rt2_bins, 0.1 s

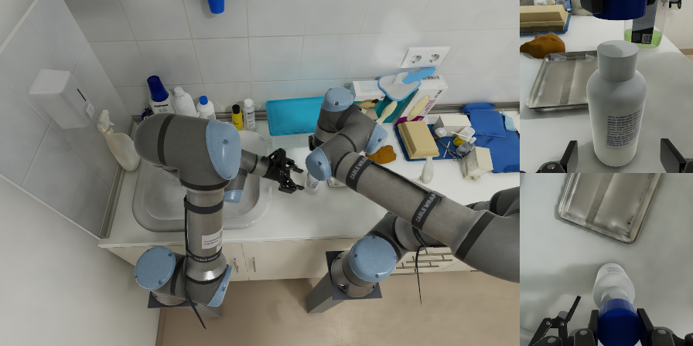R 345 -207 177, 0 0 -100, -92 -38 0, 37. L 347 -164 61, -7 -87 -49, -100 8 0, 75. Camera -195 12 1015, 52 -1 -85, -4 -100 -1

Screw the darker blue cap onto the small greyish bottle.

0 128 128 128 128 128 128 254 128 125 127 128 128 128 38
